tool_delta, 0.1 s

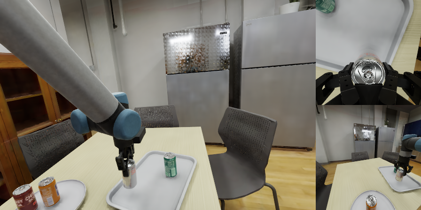R -156 375 542, 0 100 1, -15 1 -99, 54. Camera 507, -2 23 97, 99 10 0

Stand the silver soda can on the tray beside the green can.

R560478506500500500460
